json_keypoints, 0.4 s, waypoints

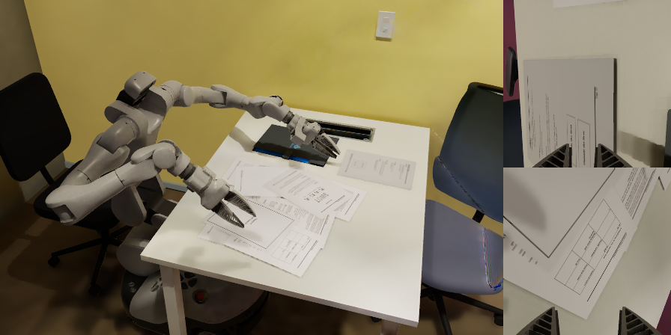R 505 -277 153, 70 17 -69, 59 39 70, 46. L 671 357 54, 85 1 -52, -52 3 -85, 17. Camera 932 -1404 1175, -28 78 -56, 94 34 0
{"right": {"points": [420.9, -298.1, 235.8, 485.5, -290.3, 129.6, 524.9, -264.2, 176.3]}, "left": {"points": [568.9, 355.7, 117.1, 661.4, 357.1, 38.4, 680.8, 356.1, 70.1]}}

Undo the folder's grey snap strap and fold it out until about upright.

{"right": {"points": [420.6, -297.9, 235.5, 485.2, -290.1, 129.4, 524.7, -264.0, 176.3]}, "left": {"points": [565.2, 356.5, 143.3, 663.4, 358.1, 73.7, 673.6, 357.4, 90.9]}}
